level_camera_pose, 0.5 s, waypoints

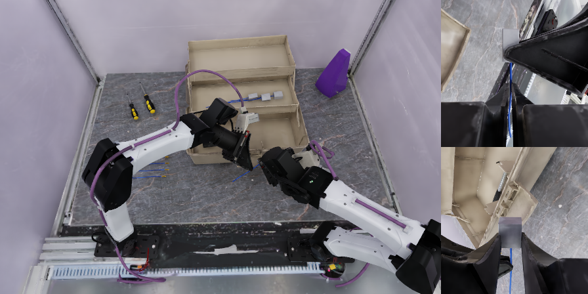R 119 776 393, -5 66 75, 42 70 -58, 24. L 73 773 382, 80 59 -15, 41 -71 -57, 2. Camera 943, -2 86 50, 100 2 0
R530694348495566575542570442024 L518693345580559485541429443002

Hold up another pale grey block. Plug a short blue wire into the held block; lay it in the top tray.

R529694348494566575543570442053 L518693346580558486541430442000
